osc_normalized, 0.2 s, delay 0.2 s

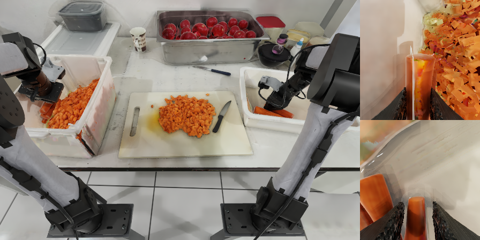R 406 -373 20, 16 21 -96, 77 -64 -1, 36. L 363 447 104, 33 34 -88, -4 -93 -37, 25. Camera -82 -2 562, 61 -1 -79, -1 -100 1

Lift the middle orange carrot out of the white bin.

[-0.002, 0.002, -0.002, 0.004, 0.000, 0.003, 1.00, -0.003, 0.003, -0.003, -0.003, 0.003, -0.003, 0.22]
